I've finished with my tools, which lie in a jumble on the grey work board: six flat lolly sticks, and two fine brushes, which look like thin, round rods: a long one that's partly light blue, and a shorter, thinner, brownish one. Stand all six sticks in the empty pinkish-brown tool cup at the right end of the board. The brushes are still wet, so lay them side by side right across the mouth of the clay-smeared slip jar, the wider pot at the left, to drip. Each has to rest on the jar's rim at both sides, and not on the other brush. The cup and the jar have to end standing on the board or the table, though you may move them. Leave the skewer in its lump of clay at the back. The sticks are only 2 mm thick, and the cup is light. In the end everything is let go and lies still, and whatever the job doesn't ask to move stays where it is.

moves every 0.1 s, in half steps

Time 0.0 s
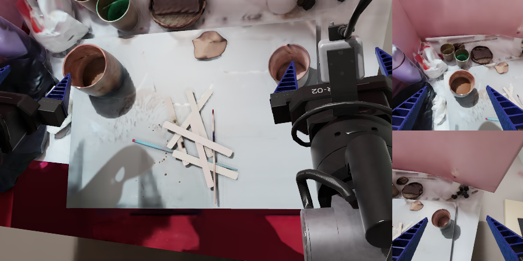C573 R504664303490556582599502511104e513621181 L397667307515559579598500482104e381623187

R480512491498498500460
R459522480498494500460
R447538473494490500460e515492489
R447546473492488500460e530494498
R457536480494488500463
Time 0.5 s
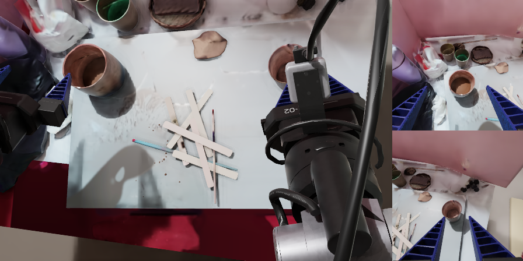C573 R494671298484559579598502518035e515620180 L397667307515559579598500482104e381623187

R459536482492486500479
R457544480490482497493
R467534484492486498500e533500516
R467536482492482496500e545502524
R455544480488474495500
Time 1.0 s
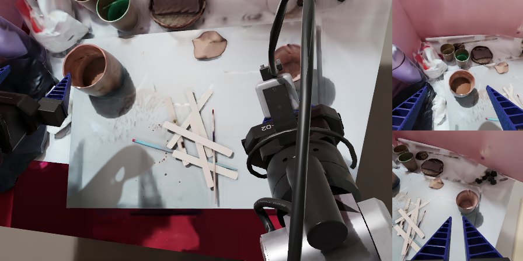C573 R484681294474566571595502532021e522621184 L397667307515559579598500482104e381623187

R451550475484470493500
R457546480484468491500
R459544480484466491500
R461542482487466489500
R465538482487466489500
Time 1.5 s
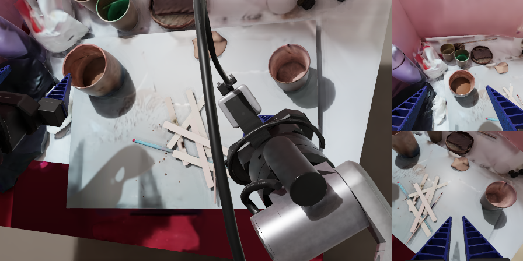C573 R473692288462577551581501559021e530623198 L397667307515559579598500482104e381623187

R465534482485466489500
R471530486487466487500
R471528486489468485500
R475528487491470485500
R473522486493472490500
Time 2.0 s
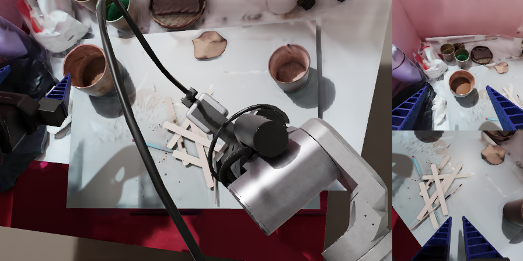C573 R465700284459586531561501579021e531625213 L397667307515559579598500482104e381623187

R484514493494484494500
R486510493496486494500
R486512491496482492500
R486510493496486494500
R488508495496490494500
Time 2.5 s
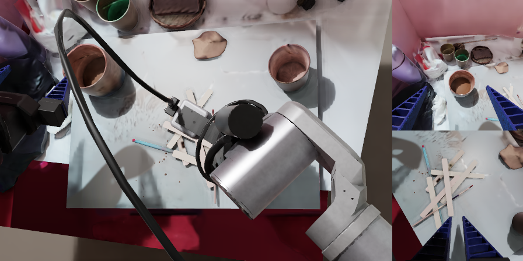C573 R462703282461589522550500587021e529626220 L397667307515559579598500482104e381623187

R488508493496490494500
R488506495498488496500
R494506496498492498500
R494506496498494498500
R490506493498494496500
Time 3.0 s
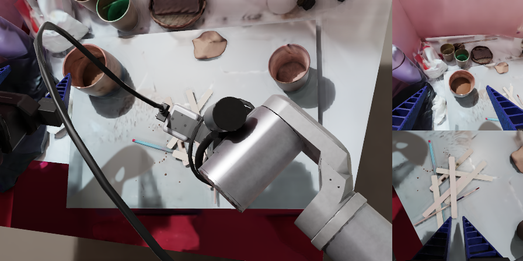C573 R460704281463591518544500590021e528626223 L397667307515559579598500482104e381623187

R492504496
hold
hold
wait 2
R498516500
R496532498
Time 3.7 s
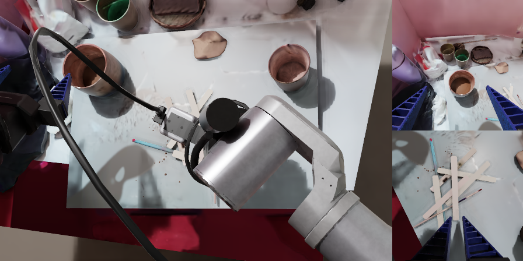C573 R459707281463591517543500590021e526627224 L397667307515559579598500482104e381623187

R498536496
R500534498
R500524498
R500516498
R498508500
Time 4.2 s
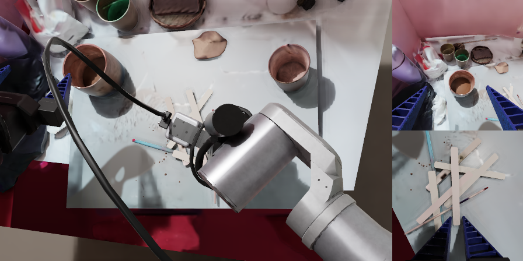C573 R459713280463591517543500590021e524627224 L397667307515559579598500482104e381623187

R500506500
R498502502502498500479
R498502500502498500479
R500502500500498500491
R502502498500500500492
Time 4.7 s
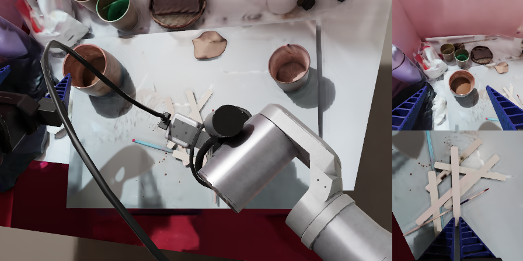C573 R458713281463591517542500591008e524627224 L397667307515559579598500482104e381623187

R502502498500500500492
hold
R502500498
R502490498
R502478498
R502460506496488494492
R505450512495476486492
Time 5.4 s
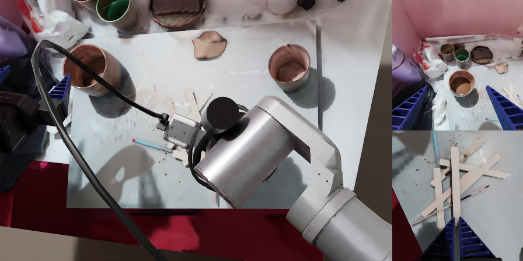C573 R460709280466593512536501593008e525626227 L397667307515559579598500482104e381623187

R514446533497470482492
R522450535497470482492
R534454546499470482492
R535456548497468480492
R539458552499470478492
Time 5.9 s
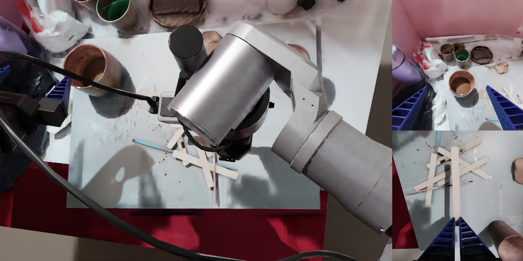C573 R468697289482598501509501600009e525620245 L397667307515559579598500482104e381623187

R539458552501468478492
R540462546501468478492
R539460548503468478492
R539460548503468478492
R539460548505468478492e507448556
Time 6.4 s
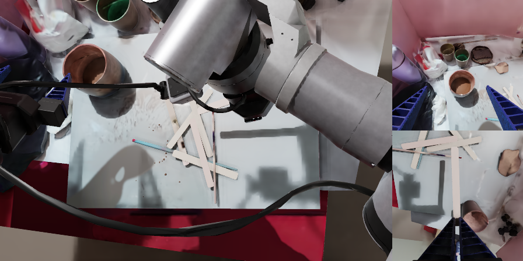C573 R479687301502600500479501598009e524612258 L397667307515559579598500482104e381623187

R537460548507468480492e513442555
R539458550509466478492
R536460546509466478492
R534460542509466480492
R528462538511468483492e516446533
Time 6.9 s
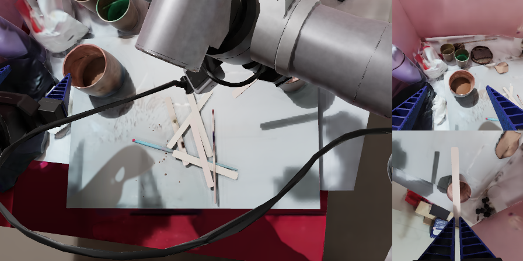C573 R489677312519598510451500587009e526601268 L397667307515559579598500482104e381623187

R524464533513468483492e518440533
R522466531513466481492
R517472525513468483492
R513476519515470487492
R511480515513470487492e515458515
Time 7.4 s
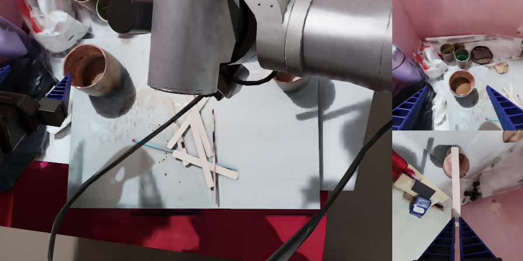C573 R495670319529591529429500571009e530592272 L397667307515559579598500482104e381623187

R502490506506482492492e505462516
R498494504504494498492
R496500500
hold
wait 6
R504498506504500494492
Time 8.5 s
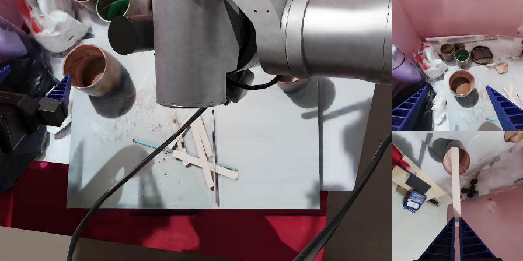C573 R495669320529590533426500567009e530588274 L397667307515559579598500482104e381623187

R507498512511500489492
R509508513515500487492
R509518511515500487492e469490516
R506540500509500488492e463496516
R500548502509498490492
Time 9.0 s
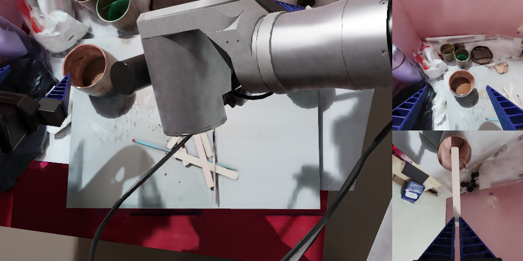C573 R496674322538582543426499567009e524589276 L397667307515559579598500482104e381623187

R500560496504500494492
R500566492
R502540496498500500514
R502518498498500500513
R500500502500500500510e492490508
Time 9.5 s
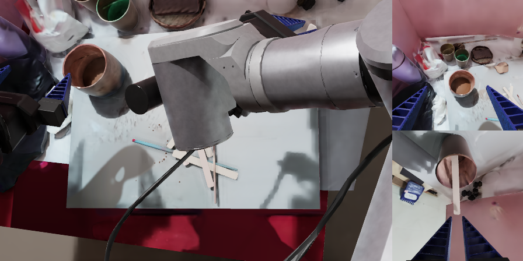C573 R496685321539582543426500567020e520594274 L397667307515559579598500482104e381623187

R498494498e493486510
R485488489496514504500
R477488477492530508500
R457492472493534512500
R452500465491534512500
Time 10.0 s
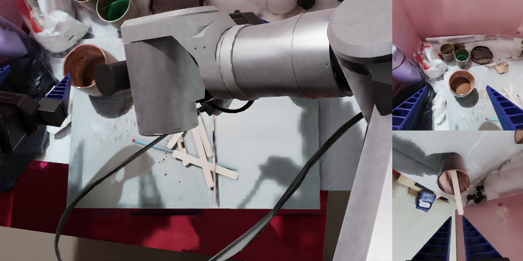C573 R490683315541586531440500580020e514594276 L397667307515559579598500482104e381623187

R448510459491534512500
R452514463493536512500
R456518462493536514500
R458518464493538514500e466502500
R460520466493538514500e470500500
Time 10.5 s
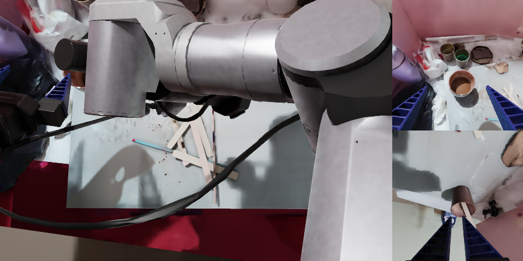C573 R478688304537592511470500595020e504598274 L397667307515559579598500482104e381623187

R461518474497534514500
R462522470497536516500
R462522468497536516500
R464522470499536516500
R466522470499536516500
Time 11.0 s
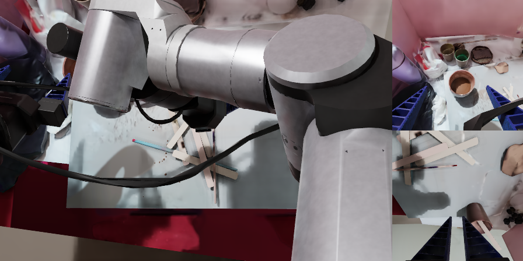C573 R468693297525597500502499600020e501601272 L397667307515559579598500482104e381623187

R465520472499536516500e502506496
R467518474501538516500e506506496
R473516481503536514500
R471518476503536516500
R471516478505536516500
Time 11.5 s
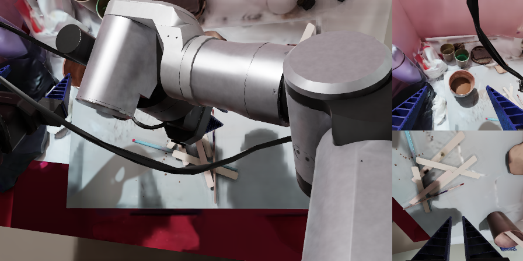C573 R460698291510599497536499593020e504605269 L397667307515559579598500482104e381623187

R475516479505534514500
R475514481505534514500
R475512481507536514500
R477510483509536515500
R479510483507534512500
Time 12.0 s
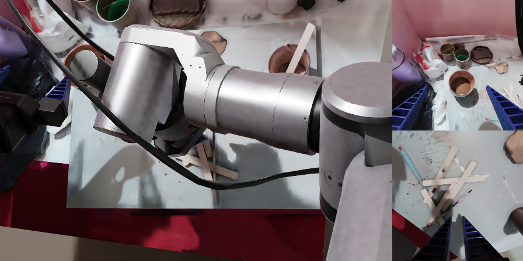C573 R454702286498600503565499576020e509610264 L397667307515559579598500482104e381623187

R481510485509534513500
R483508487509534511500
R489506487504518506500
R488504491506518506500
R490504495510526507500
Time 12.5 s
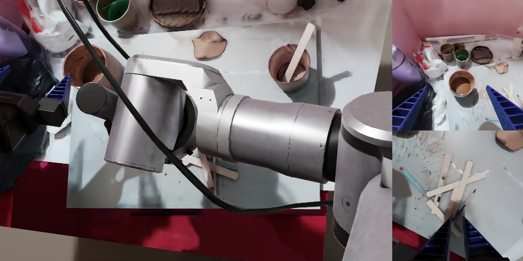C573 R451703284492599512582499557020e512615259 L397667307515559579598500482104e381623187

R493504490506520506500
R492502492508522506500
R490504493512530507500
R492504492506520504500
R493502490506518504500
